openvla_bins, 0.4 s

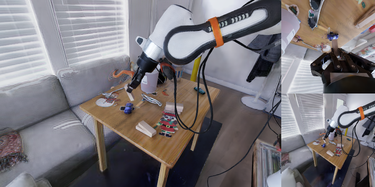R -44 -22 628, -51 70 50, -12 52 -84, 24. Camera 433, 1 -85 -53

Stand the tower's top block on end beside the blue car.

102 132 133 133 103 163 0
